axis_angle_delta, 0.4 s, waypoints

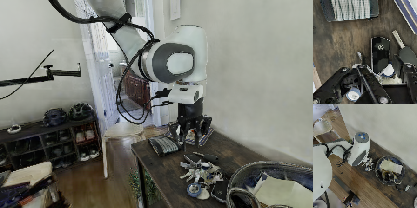R 576 14 64, 0 1 -100, 99 -14 -1, 45. Camera 299 -362 370, 39 86 -33, 90 -44 -7

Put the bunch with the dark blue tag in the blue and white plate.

position: 0.7 -0.1 -4.9; rotation: -0.77 -0.28 -0.58 1.0; gripper: 4.5
